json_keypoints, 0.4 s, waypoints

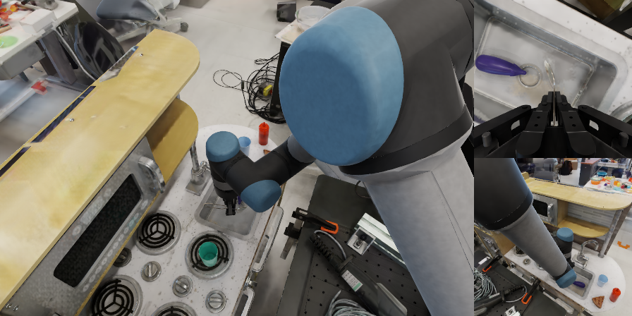R 559 -137 23, -5 -3 -100, -47 88 -1, 3. Camera 367 231 803, 26 -55 -79, -90 -43 0
{"arm": {"points": [565.2, -132.9, 143.1, 564.9, -147.1, 23.4, 554.1, -126.9, 23.2]}}

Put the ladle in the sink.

{"arm": {"points": [561.7, -133.0, 97.9, 559.8, -145.9, -21.8, 549.7, -128.7, -21.8]}}
